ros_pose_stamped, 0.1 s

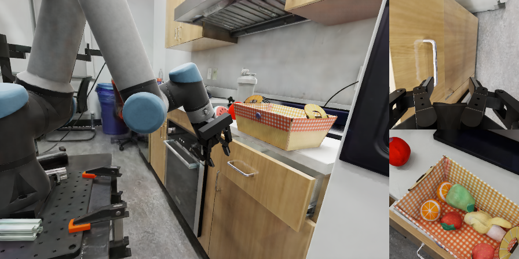R 521 26 -64, 49 5 -87, -87 -7 -49, 55. Camera 217 -464 175, 38 89 -26, 92 -38 7
pose: {position: {x: 0.5212, y: 0.0263, z: -0.0642}, orientation: {x: -0.713, y: 0.654, z: -0.168, w: 0.189}}
gripper: {position: 0.0549}

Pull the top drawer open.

pose: {position: {x: 0.5409, y: 0.0209, z: -0.0772}, orientation: {x: -0.713, y: 0.653, z: -0.170, w: 0.189}}
